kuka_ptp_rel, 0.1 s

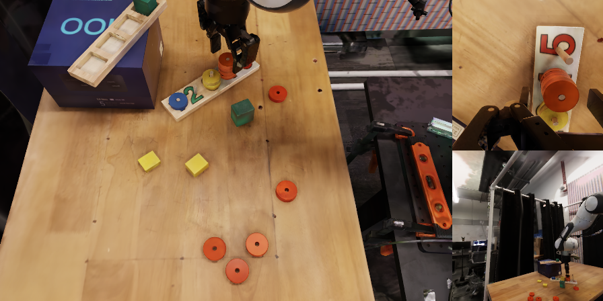R joints -4 16 -9 -120 4 136 -61, 569 -124 53, 0 0 -100, -71 71 0, 60. Camera 530 328 552, 4 -45 -89, -100 -9 0

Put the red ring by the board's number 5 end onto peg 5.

PTP_REL {A1 -0.07, A2 -2.25, A3 0.06, A4 -2.16, A5 0.27, A6 0.07, A7 -0.27}
GRIP(60.3)
